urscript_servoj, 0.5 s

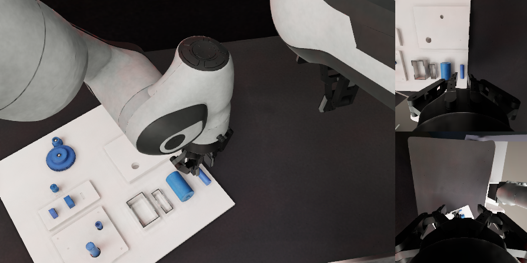R joints 0 -40 0 -152 -1 113 44, 339 -252 316, 2 -1 -100, -100 -3 -2, 85. L joints 6 22 -46 -137 32 149 -135, 364 -85 65, 0 0 -100, 42 -91 0, 27. Camera 1 -6 797, 51 -10 -85, -20 -98 0
servoj([0.0065, -0.7067, -0.0018, -2.6584, -0.0165, 1.9776, 0.7661]) # right
rq_move(0) # right
servoj([0.1095, 0.3811, -0.7992, -2.3900, 0.5508, 2.5974, -2.3597]) # left
rq_move(173) # left

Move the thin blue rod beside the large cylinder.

servoj([0.0544, 0.4305, -0.7290, -2.3822, 0.6196, 2.6335, -2.4360]) # left
